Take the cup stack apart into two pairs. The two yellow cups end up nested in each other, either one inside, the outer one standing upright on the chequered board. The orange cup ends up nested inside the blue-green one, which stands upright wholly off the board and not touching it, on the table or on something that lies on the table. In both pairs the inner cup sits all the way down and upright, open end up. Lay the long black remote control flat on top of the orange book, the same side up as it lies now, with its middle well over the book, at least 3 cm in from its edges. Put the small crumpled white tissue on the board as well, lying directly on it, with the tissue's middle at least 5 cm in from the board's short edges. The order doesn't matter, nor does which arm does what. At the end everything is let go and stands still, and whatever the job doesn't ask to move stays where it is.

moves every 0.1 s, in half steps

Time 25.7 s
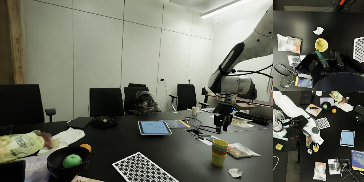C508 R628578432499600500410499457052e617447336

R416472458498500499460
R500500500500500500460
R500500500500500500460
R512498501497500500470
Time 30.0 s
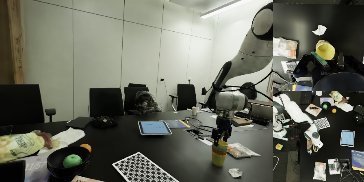C508 R631601433500600500410500457078e614456349

R500498500500500500460
R500484500500500500460
R500472500500500500460
R500438497
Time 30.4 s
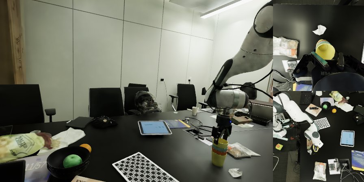C508 R631597433500600500410500457078e615454347

R501414496
R495400494
R490406490
R452444474
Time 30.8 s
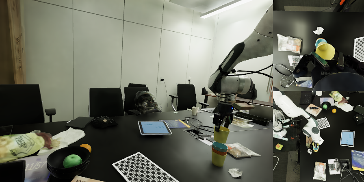C508 R628578432499600500410500457078e617446335

R416472458
R388506447
R386522448
R389534448
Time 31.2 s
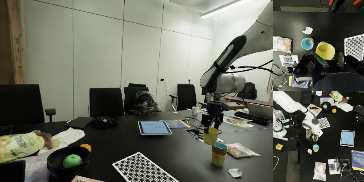C508 R606579421500600499410500457078e615443328

R388538450
R388538450
R388538450
R387540451
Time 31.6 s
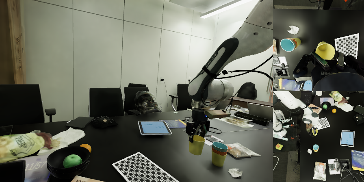C508 R581587410500600500410500457078e608444327

R384540452
R388540452
R387542451
R390542456
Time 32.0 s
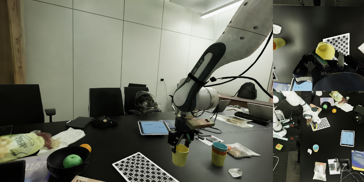C508 R557595398500600500410500457078e598447328

R394544459
R417542468
R435540474
R466530489
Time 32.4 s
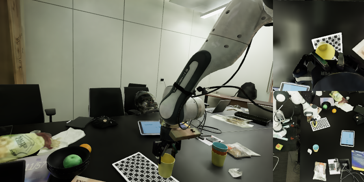C508 R541604391500600500410500457078e588452330

R481524499
R493510502
R496504502
hold
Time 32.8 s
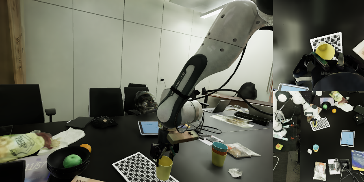C508 R540606391500600500410500457078e586454331

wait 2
R499510502
R500520500
R502530501
R499530502
R499524502
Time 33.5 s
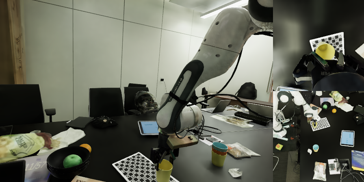C508 R540612391500600500410500457078e584457333

R499520502
R499512502499500502514
R499506502499500502510
R499500502500500500510
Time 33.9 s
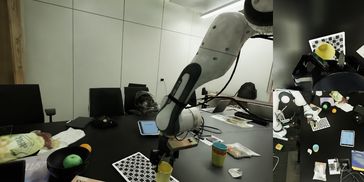C508 R540614391500600500410500457086e583458335

R500500500500500500505
hold
hold
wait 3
R500488500
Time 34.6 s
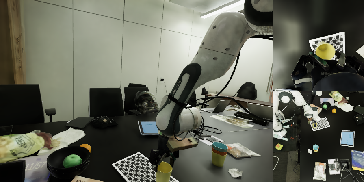C508 R540613391500600500410500457088e584458334

R500476500
R514446505
R528424509
R564422525
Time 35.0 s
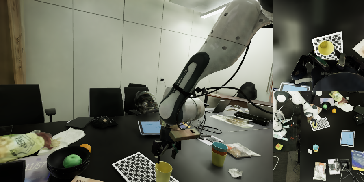C508 R543602393499600500410499457088e590452331

R591436535
R612466548
R613480549
R610492546
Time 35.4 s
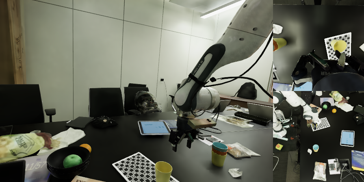C508 R566595403500600500409500457088e601447330

R612496548
R612496548
R610496549
R609496551
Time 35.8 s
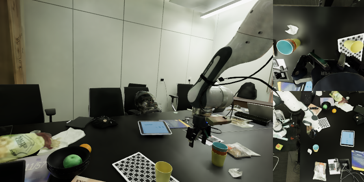C508 R590594413500600500410500457088e608447333

R609498551
R608500552
R608498552
R603498549
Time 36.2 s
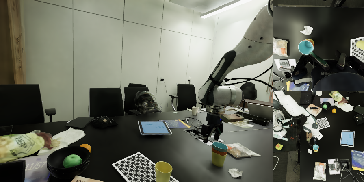C508 R614593424500600500410500457088e613449339

R597500547
R576500539
R561500532
R536500519
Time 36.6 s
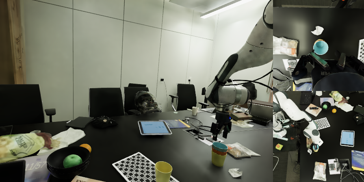C508 R629593432500600500410500457088e617452344

R524500511
R509502504
hold
hold
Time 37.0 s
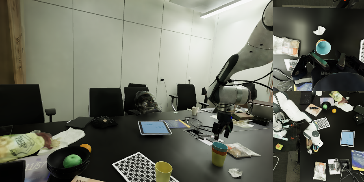C508 R631593432500600500410500457088e617452345

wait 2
R500512500
R500526500
R499540502
R500548503
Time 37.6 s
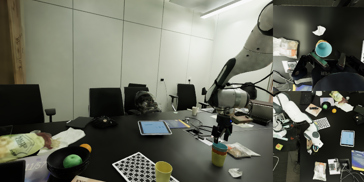C508 R631599432500600499410499457088e617455348

R500540503
R500530503
R500520503
R500518503
